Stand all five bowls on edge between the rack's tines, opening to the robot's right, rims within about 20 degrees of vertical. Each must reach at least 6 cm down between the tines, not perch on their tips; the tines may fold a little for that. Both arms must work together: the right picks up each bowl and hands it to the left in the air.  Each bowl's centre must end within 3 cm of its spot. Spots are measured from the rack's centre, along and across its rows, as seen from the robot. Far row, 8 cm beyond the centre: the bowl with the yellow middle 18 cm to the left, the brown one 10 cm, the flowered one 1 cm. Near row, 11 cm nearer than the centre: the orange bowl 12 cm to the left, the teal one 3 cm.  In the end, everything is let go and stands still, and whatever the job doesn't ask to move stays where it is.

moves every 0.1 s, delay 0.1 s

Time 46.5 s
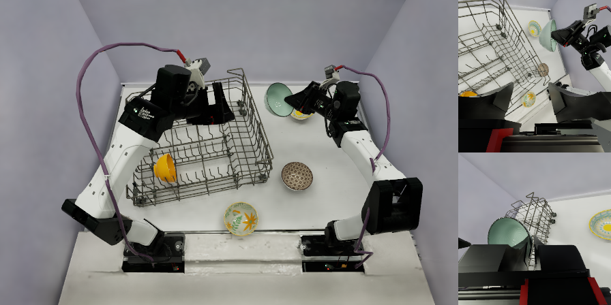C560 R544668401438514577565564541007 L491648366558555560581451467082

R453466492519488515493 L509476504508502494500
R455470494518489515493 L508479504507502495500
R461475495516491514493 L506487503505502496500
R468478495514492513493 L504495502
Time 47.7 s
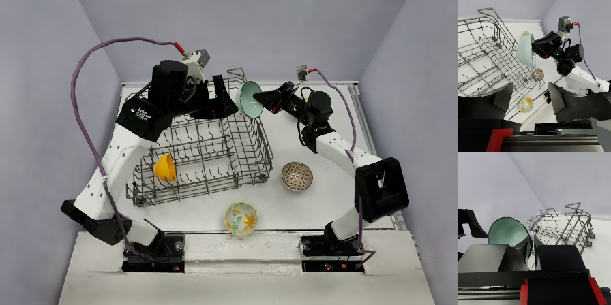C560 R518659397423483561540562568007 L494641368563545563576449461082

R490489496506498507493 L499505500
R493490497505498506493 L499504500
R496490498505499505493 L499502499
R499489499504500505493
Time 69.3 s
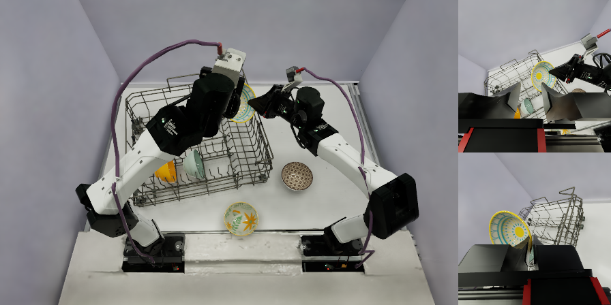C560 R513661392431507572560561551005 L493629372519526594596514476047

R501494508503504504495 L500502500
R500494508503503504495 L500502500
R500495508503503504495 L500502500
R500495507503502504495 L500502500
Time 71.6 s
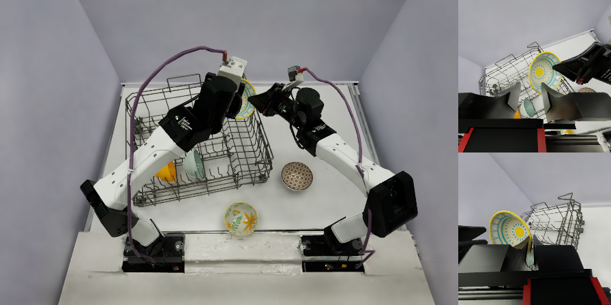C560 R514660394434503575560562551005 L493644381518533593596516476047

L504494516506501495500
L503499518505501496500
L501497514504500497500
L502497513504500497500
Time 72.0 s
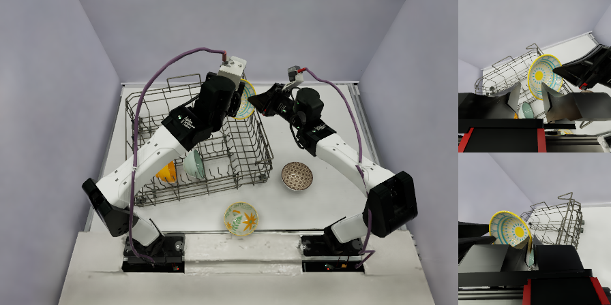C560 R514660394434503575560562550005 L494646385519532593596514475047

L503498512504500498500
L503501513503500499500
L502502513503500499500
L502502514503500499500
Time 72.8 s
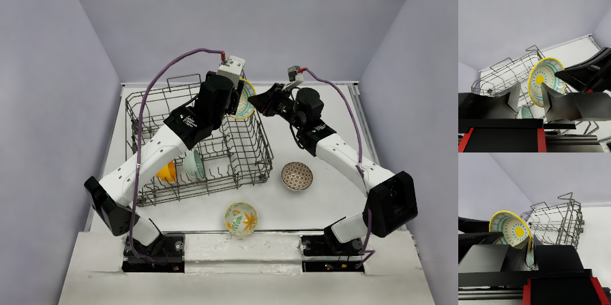C560 R514660394434503575560562550005 L494648389520530593596513475047

L502498508
L502498507
L501498507
L501499506
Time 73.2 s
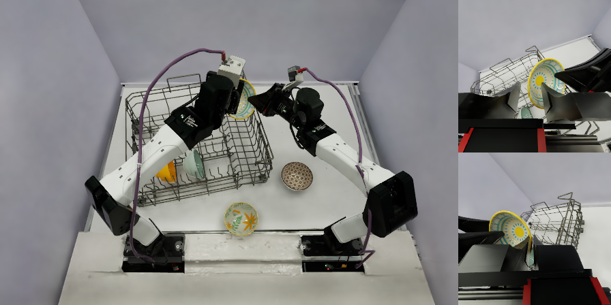C560 R514660394434503575560562550005 L494649389520529593596513475047

L501499504
L501499502
hold
hold
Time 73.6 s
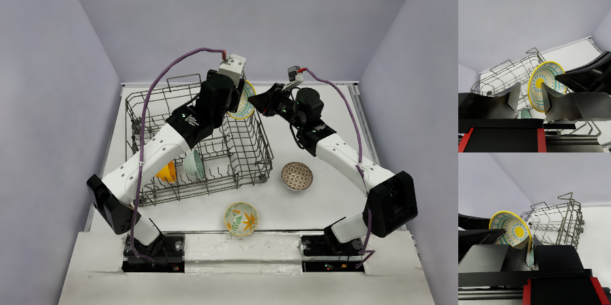C560 R514660394434503575560562550005 L495648391520528594596513475047

hold
L500500500500500500460
L500500500500500500460
L500500500500500500466
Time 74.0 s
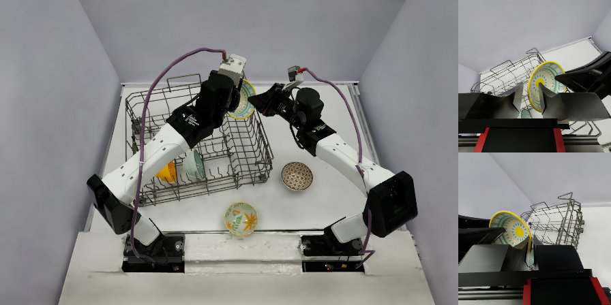C560 R514660394434503575560562550005 L494648391520528594596514476021

L501500499500501499494
L502500498500501499494
L502500498500501499494
R500499500500500500526 L501500498
R500499500500500500526 L501500498
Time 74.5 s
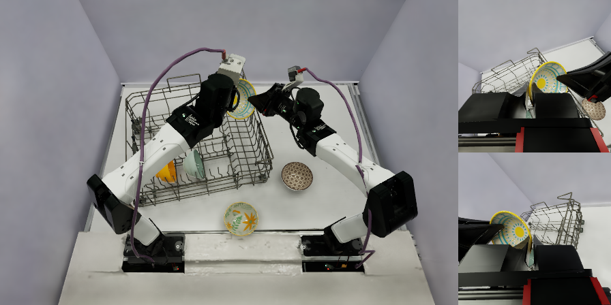C560 R514660394434503575560562550006 L494648391519528594596514476007

R499499500500500500523 L501499498
R500503499 L499493499
R500507499 L498491500
R500508499 L498491500
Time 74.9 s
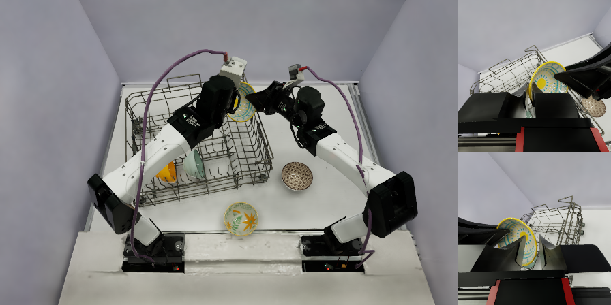C560 R514657394434500575559562552030 L495651391521530593595514474007

R500507499 L498491500
R506508492497499498512 L498491500
R512508486496499497512 L498491500
R521510477492499492509 L498491500
R527512469488498488500 L498491500
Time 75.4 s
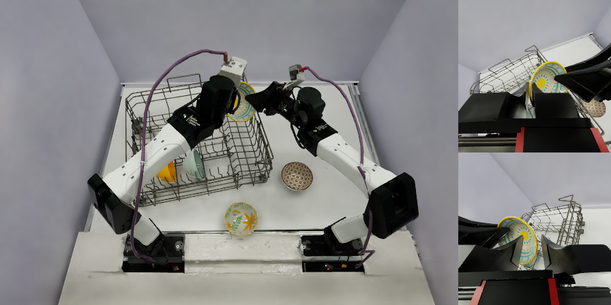C560 R514657393434502575559562551041 L495651391521530593595514474007

R533520468484497483500 L486492503501497501495
R534527470480497480500 L475493505500496503495
R534533473480496480500 L462495507498494507495
R535537472480495481500 L452498508496493511495
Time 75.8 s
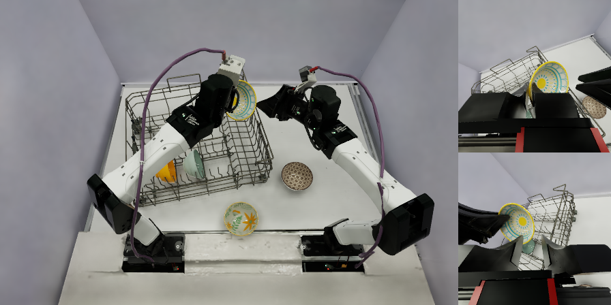C560 R523657385434517573566560545041 L492650392519530594596515476007

R536541471482495482500 L449500506495493515495
R536539471483495484500 L450503504494493517495
R535535471486495485500 L450506503493493519495
R535532472487494487500 L449508503492492520495
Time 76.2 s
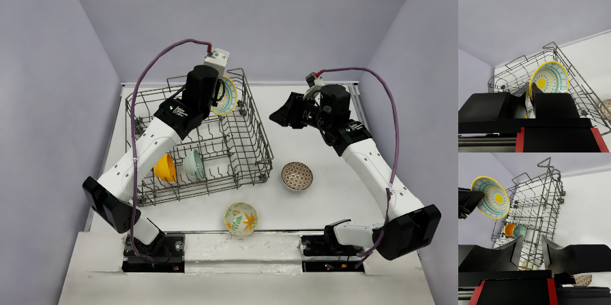C560 R534667379438539568574557536041 L478649396507534594596524485007

R535530473489494488500 L448510504491490522495
R534530473489494489500 L448512505490490523495
R533531473489494489500 L449516506489489524495
R533532472489493490500 L450522508487488526495
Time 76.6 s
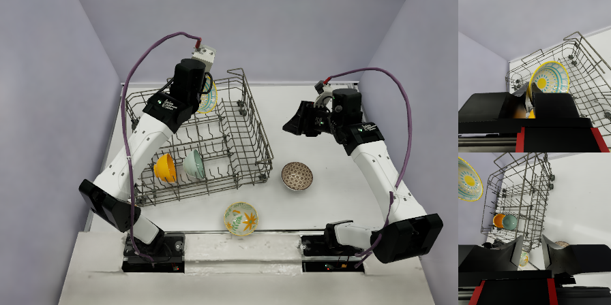C560 R545674374442552563580552531041 L464648397492537592592537493006

R533534472488493490500 L450526509485488527495
R533535471488493491500 L450526509485487528495
R531537470488493491500 L448524508485487528495
R530539469487493492500 L447522507486486528495
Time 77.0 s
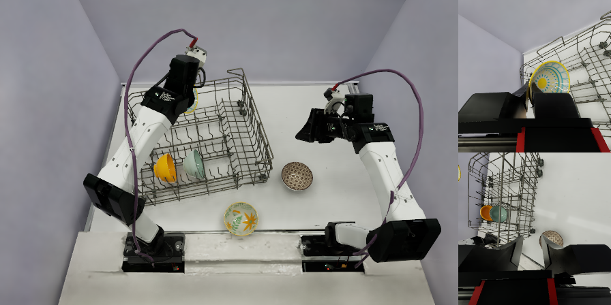C560 R557680370447561558584546528041 L450653401473541587584555500006

R529542469487493492500 L448523506485486529495
R528542469486493492500 L449526505485485529495
R527543470486493493500 L452532506485485530495
R526544471486493493500 L453537506484485530495
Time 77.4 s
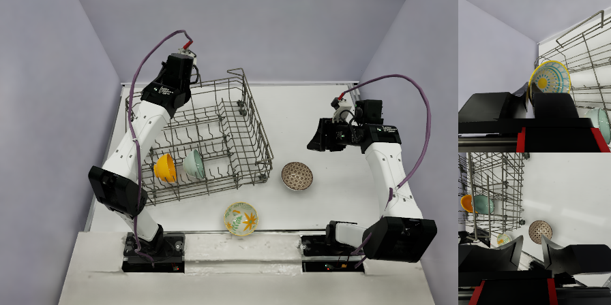C560 R567688365452570553588540526041 L436656403453540579569572505006

R524548472485494493500 L457544505484485529495
R522549472485494493500 L460545505484485529496
R514538477488495495500 L472534502488488522496
R512537479489496495500 L477532501489489520496
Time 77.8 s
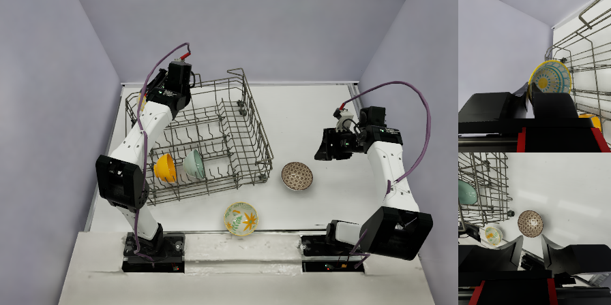C560 R575698360456578545590536526041 L425666405435534568551586505006

R509536481490496496500 L481530499490490517496
R510538482489497496500 L482533497490490517496
R508530486491498497500 L484531497489492514496
R505526490493498498500 L487530496489493513496
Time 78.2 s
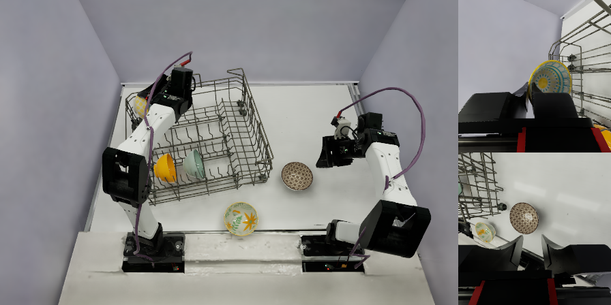C560 R577706357458582539591534525041 L421671407427528562540591506006

R502523491495498498500 L490526495490494511496
R500525491494499499500 L490526494490494511496
R499524490494499499500 L491528494490494510496
R499522491494499499500 L491529493489495510496
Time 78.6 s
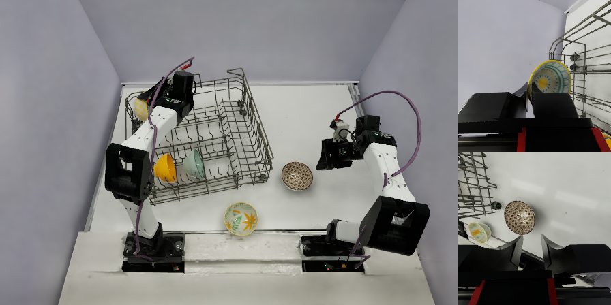C560 R579710357460584538591532525041 L420674407423524560535593507006

R498521491494499499500 L491528493489495510496
R497521491494499500500 L492527493489495510496
R496522490493499500500 L492526493489495509496
R497519489493499500500 L492524493489495508496
